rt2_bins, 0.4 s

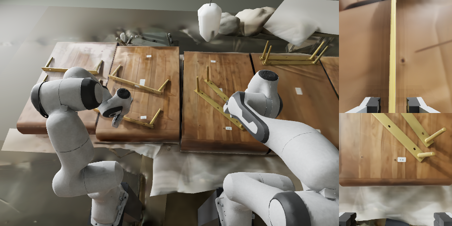R 336 -318 305, 0 2 -100, 0 -100 -2, 78. L 462 344 32, 7 25 -97, 96 -27 0, 26. Camera -182 4 1112, 54 3 -84, 5 -100 0

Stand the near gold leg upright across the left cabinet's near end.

0 128 128 128 128 128 128 1 128 128 138 128 128 128 255
